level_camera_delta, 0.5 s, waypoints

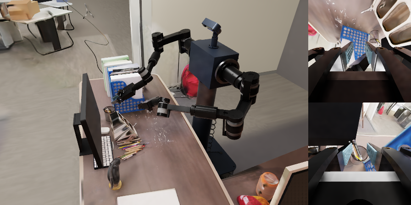R -304 958 1429, -78 61 16, 0 -25 97, 36. L -89 905 1299, -43 57 70, -80 11 -58, 30. Camera 1154, 0 56 83, 100 0 0

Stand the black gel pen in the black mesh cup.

done
